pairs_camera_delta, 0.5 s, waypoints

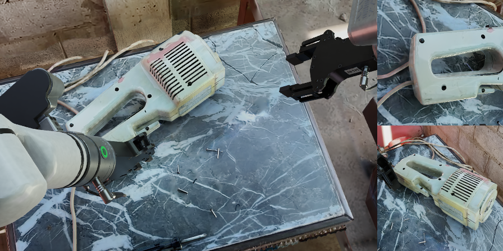R 143 -70 716, -59 15 79, 24 -90 36, 45. L -69 49 750, 28 7 96, 77 -61 -18, 15. Camera 790, 0 -38 -93

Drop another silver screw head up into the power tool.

R: position x=+0 y=+0 z=+0 grip=+1 | L: position x=+48 y=+29 z=+15 rotation rx=-18.9 ry=-18.5 rz=-21.3 grip=+1
